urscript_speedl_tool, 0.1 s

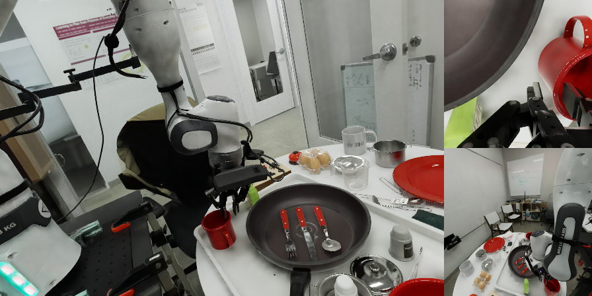R -99 428 602, -20 98 4, -93 -17 -34, 30. Camera 510, -10 35 93, 96 28 0

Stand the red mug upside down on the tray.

speedl(in_tool([0.117, 0.044, -0.036, 0.15, -0.68, -0.19]), a=5)
rq_move(167)
